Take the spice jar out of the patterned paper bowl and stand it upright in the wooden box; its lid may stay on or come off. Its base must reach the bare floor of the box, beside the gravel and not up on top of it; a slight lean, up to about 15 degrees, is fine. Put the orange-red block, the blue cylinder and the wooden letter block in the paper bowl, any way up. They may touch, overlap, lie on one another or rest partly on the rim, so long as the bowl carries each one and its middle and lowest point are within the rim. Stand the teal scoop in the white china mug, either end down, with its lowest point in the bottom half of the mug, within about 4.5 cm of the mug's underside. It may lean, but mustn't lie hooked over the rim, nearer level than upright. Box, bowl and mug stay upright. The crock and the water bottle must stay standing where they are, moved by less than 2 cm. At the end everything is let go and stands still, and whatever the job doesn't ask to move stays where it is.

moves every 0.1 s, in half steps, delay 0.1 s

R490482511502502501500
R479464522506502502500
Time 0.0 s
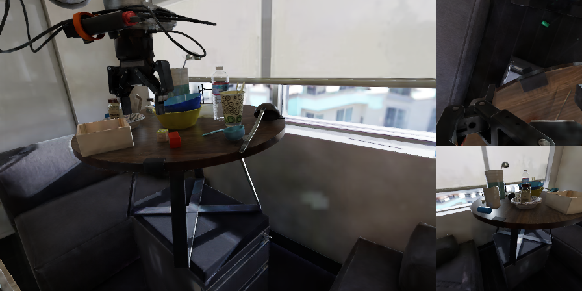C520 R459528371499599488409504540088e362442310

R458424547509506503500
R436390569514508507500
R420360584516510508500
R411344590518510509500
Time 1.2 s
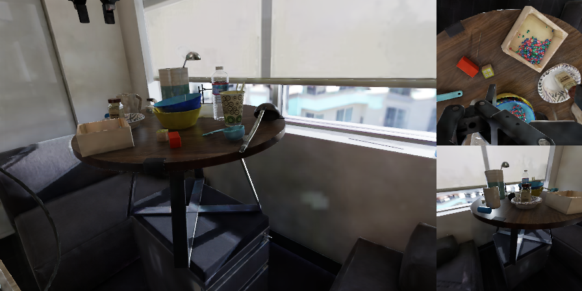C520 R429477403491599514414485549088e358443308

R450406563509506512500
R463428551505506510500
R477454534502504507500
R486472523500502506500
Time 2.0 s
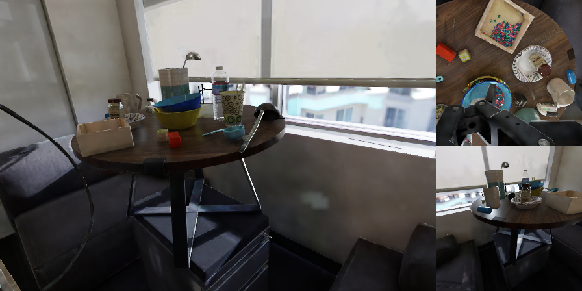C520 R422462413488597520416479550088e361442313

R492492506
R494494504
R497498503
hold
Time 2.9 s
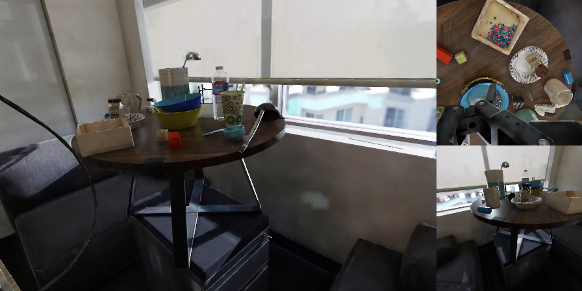C520 R420461413486597520417478551088e362442314

R490536528494500498486
R481572559491502495489
R477604583487504493500
R474632603485504488500
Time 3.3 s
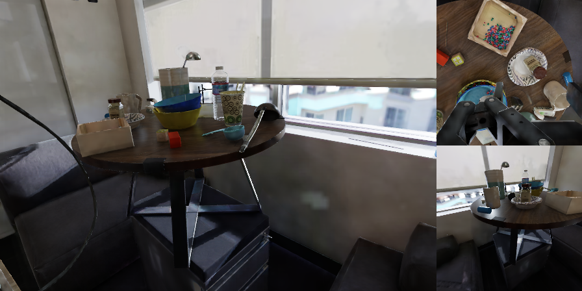C520 R418465418485597517417478552074e362441316

R475648608484504486500
R477652608484504484500
R477652607484506484500
R479650603485506482500
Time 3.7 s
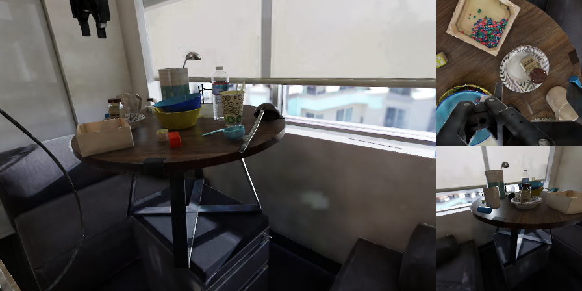C520 R411485435488599510418485555074e365441324

R479646601485506482500
R483634591489504483500
R485620584491502484500
R495592564494502487500
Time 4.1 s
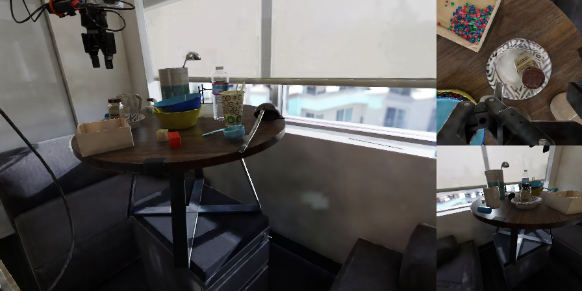C520 R405506451493600502419493558074e369441334

R502568547496502488500
R510538527498500489500
R514514514500500489500
R514500507501498490500
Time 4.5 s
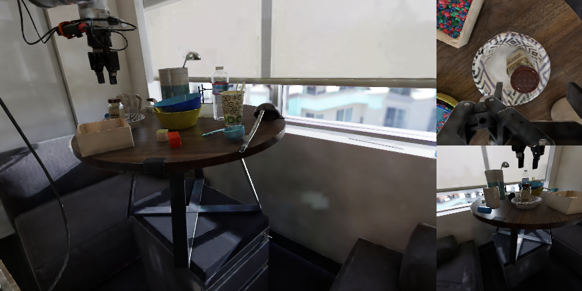C520 R403517457495600499419497559074e372442342

R515496505503498491500
R514498503503498492500
R515500501501498492500
R511500500500498494500
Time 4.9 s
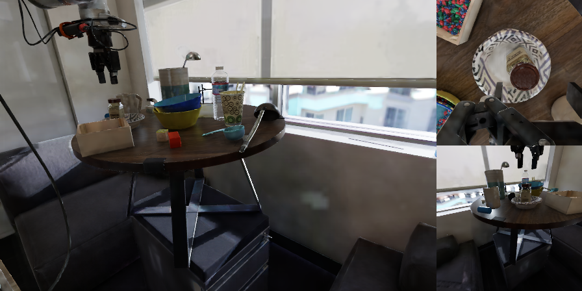C520 R404517458497600499419498559074e372442342

R506502500
hold
hold
hold
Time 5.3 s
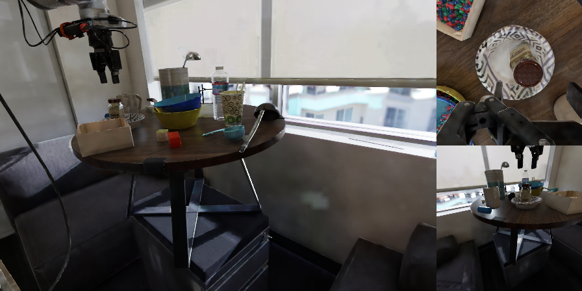C520 R405517458499600499419500558074e372442342

hold
R501504498500490500500
R501506498500478500500
R501510498500454500500
R501514498500434500500
R503520499502426501500
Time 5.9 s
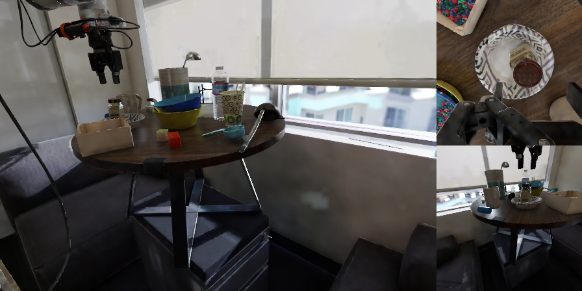C520 R405517459500600499413500549074e372442342

R503526499502422501500
R503550499500434500500
R503572499499448502500
R503594497499466502500
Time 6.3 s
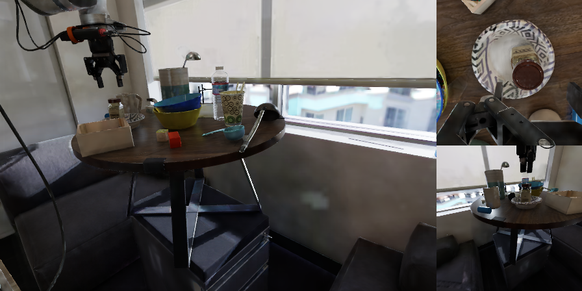C520 R405521459501600500401501517074e372442343

R505606498499480502500
R506592496499488502500
R504574495500492500500
R504542495502494501500
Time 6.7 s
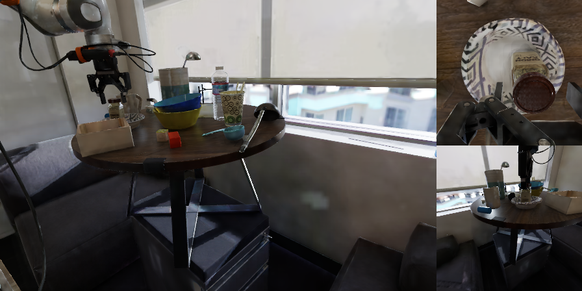C520 R404536459500600499400500508074e374443345

R504518495502494501500
R506504496
R506498496
R506498496502496501460
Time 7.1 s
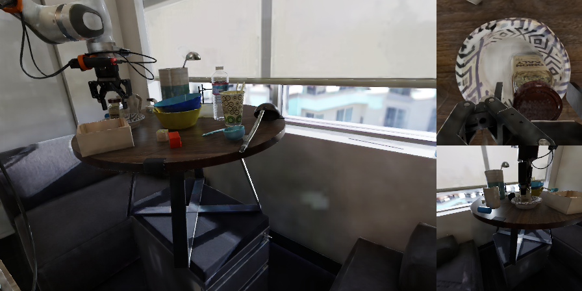C520 R404540459500600499400500507074e374443346

R506498496500496500460
R505498493500496500460
R502498494500496500460
R499498496500498500460
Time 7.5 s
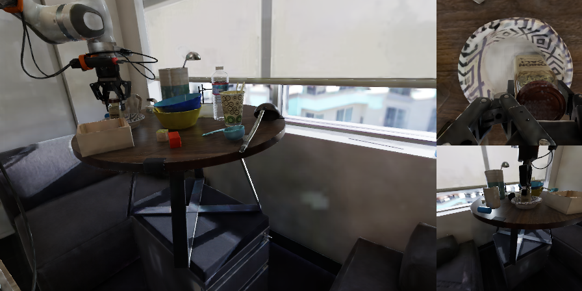C520 R405540459500600499400500506047e374443346

R498498495500500500460
R498498495500500500460
R498498495500500500460
R499498496
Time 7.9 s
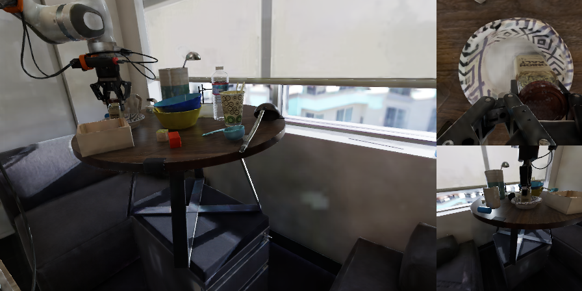C520 R405540459500600499400500505044e374443346

hold
hold
hold
R499474502
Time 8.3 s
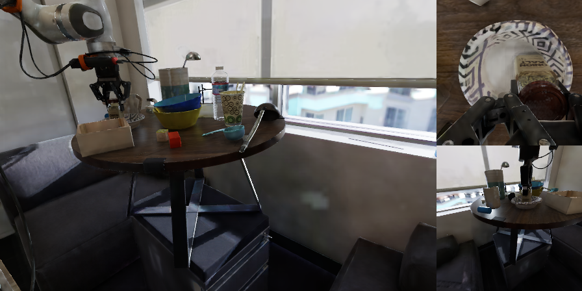C520 R405540458500600499400500505044e374443345

R499448502
R501422492
R501402479499496502490
R505400443499490502490
R507404409499484502490
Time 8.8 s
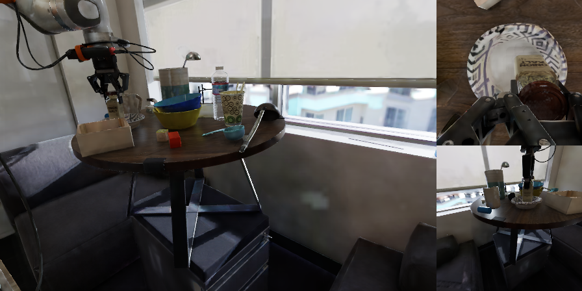C520 R406531456502600500400502504044e372442341

R508420367499478504490
R510434334499472504490
R511460313501470504490
R510478304501468503490
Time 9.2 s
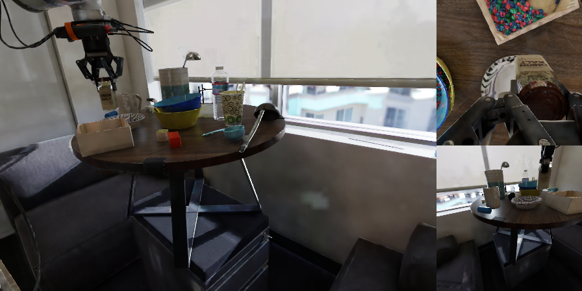C520 R409519439502600499400502492044e366441327

R504504319501470503490
R500520337501470503490
R498526374501476503490
R499524406499482502490
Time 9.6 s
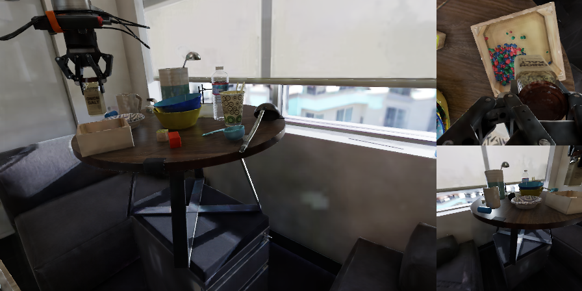C520 R411519414500600500403500476044e357444307

R501514443500490500490
R504504472499494497490
R506496489
R510492497
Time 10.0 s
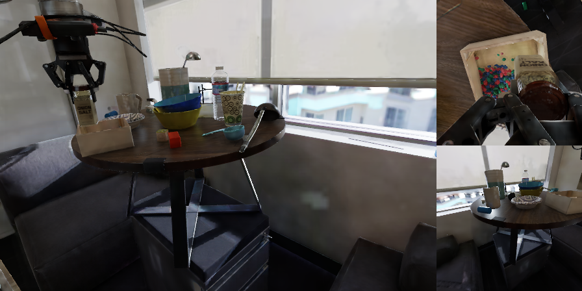C520 R410523405498600500404498470044e354447298

R510490501
R510490501
R510490501
R508490501
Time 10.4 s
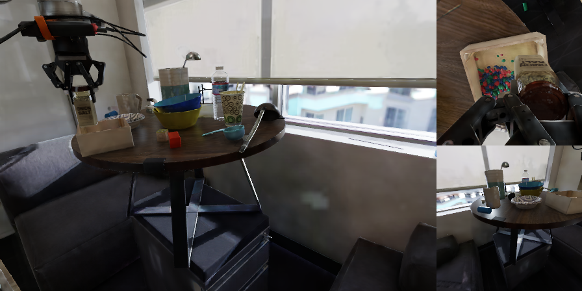C520 R410523404499600500405499470044e354447298

R508490503
R506492502
R502496501
hold
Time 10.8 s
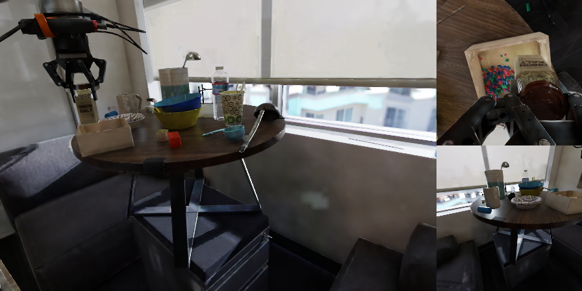C520 R411521405500600500405500470044e353447298

hold
hold
hold
hold
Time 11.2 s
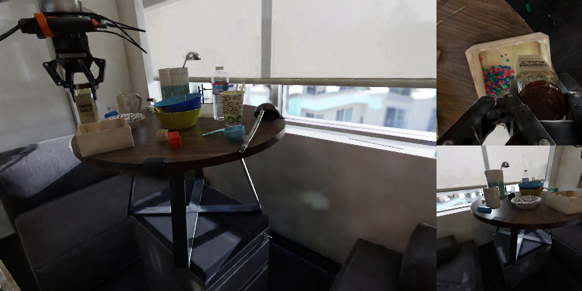C520 R411521404500600500405500470044e353447299

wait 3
R504508508
R508516513
R507544509
R504570506
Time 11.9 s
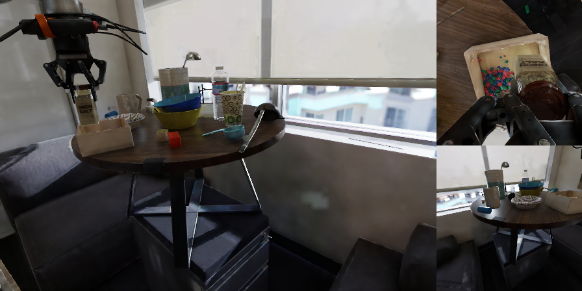C520 R411522404500600499405499470044e353446299

R505584504
R502590501
R500580500
R500568500
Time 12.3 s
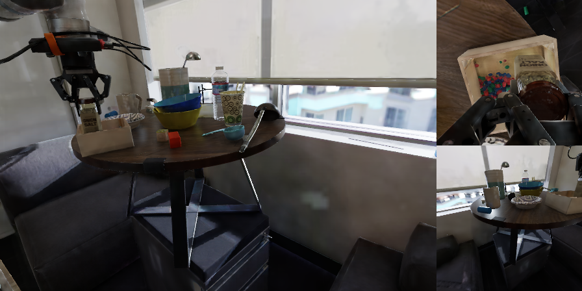C520 R412532405499600497405498470044e355445302

R502546501
R502528501
R502514501
R502508501
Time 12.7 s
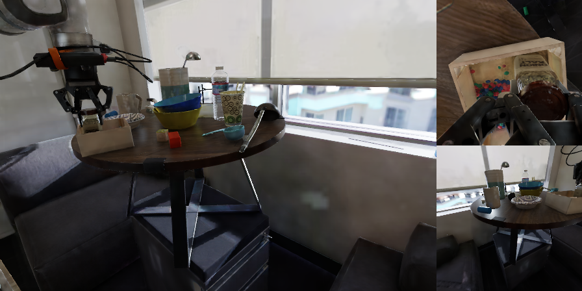C520 R411538405499600497405498470044e355445303

R502508501
R501508498
R501506498
R499502496
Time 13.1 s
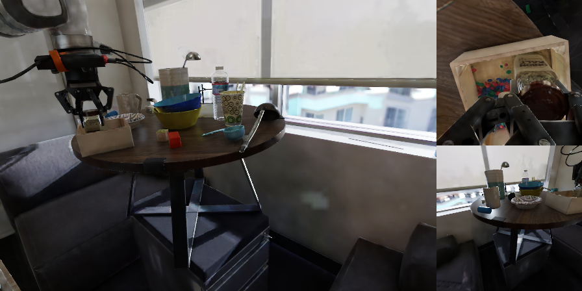C520 R412539405500600499405499470044e355445303

R499500496
R499500496
hold
hold
